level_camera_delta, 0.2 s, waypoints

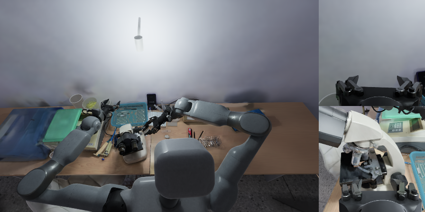R -118 838 491, -76 63 -13, -16 1 99, 66. L -361 803 726, 20 27 94, 98 3 -21, 89. Camera 1068, -2 77 64, 100 3 0

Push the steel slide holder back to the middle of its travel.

R513475507501500503524
